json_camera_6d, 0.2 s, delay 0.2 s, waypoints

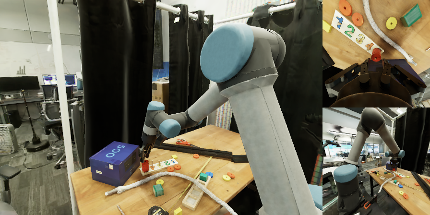R -86 258 820, -22 91 34, -42 23 -88, 41. Camera 541, -2 -97 -25
{"arm": {"position": [-0.086, 0.258, 0.820], "rotation": [0.881, 0.335, -0.334, -0.419, 0.227, -0.879], "gripper": 0.041}}

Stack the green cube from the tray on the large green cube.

{"arm": {"position": [0.036, 0.253, 0.819], "rotation": [0.877, 0.339, -0.341, -0.427, 0.225, -0.876], "gripper": 0.041}}
